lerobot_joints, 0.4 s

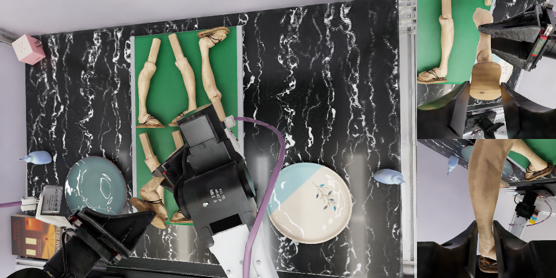R joints 22 126 126 -75 -39 80, 377 -6 230, -4 67 -74, -80 -46 -38, 20. L joints -42 89 93 -49 -7 -70, 310 17 282, 61 -37 -71, 30 -72 63, 42. Camera 453 -198 705, -1 20 -98, -1 -98 -20
{"right_j1.pos": 22.0, "right_j2.pos": 125.5, "right_j3.pos": 126.2, "right_j4.pos": -74.8, "right_j5.pos": -39.1, "right_j6.pos": 80.5, "right_grip.pos": 23, "left_j1.pos": -42.1, "left_j2.pos": 89.5, "left_j3.pos": 93.1, "left_j4.pos": -49.2, "left_j5.pos": -7.1, "left_j6.pos": -70.2, "left_grip.pos": 48}

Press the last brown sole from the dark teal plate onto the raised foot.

{"right_j1.pos": 21.8, "right_j2.pos": 125.6, "right_j3.pos": 126.2, "right_j4.pos": -74.8, "right_j5.pos": -39.2, "right_j6.pos": 80.4, "right_grip.pos": 0, "left_j1.pos": -41.6, "left_j2.pos": 91.0, "left_j3.pos": 92.2, "left_j4.pos": -46.7, "left_j5.pos": -6.9, "left_j6.pos": -70.4, "left_grip.pos": 0}
